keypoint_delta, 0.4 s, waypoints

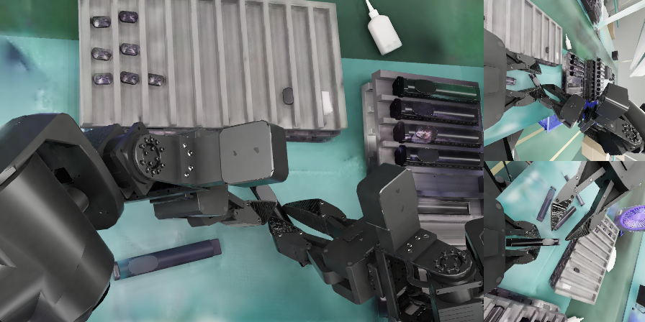R 315 699 75, -30 87 39, 81 2 58, 20. L 269 639 103, 82 58 6, 7 0 -100, 34. Camera 748, 34 92 19, 94 -35 0

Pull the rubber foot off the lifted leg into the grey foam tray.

R553467546486501458436499449 L500500500500500495500500504
